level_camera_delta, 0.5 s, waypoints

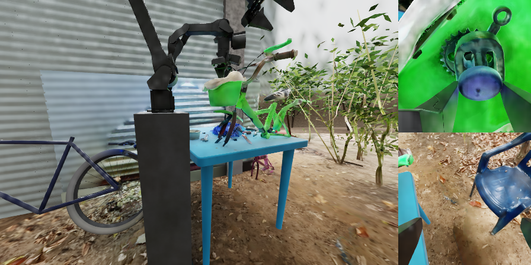R 233 -253 444, 75 65 6, 8 1 -100, 86. L 121 -124 713, 2 100 -1, -43 0 -90, 33. Camera 205, 0 19 98, 100 0 0

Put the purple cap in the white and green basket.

R500500500500500500501 L502516499501500500467
